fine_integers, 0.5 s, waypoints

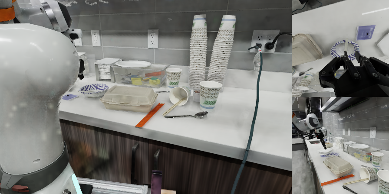R 484 152 119, 28 -13 -95, 44 90 0, 33. Camera -250 -262 332, 92 12 -38, 12 -99 0
48387,15182,11932,6334,27625,-975,3262

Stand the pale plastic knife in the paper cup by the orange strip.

47479,14889,5217,6057,27657,-980,3283
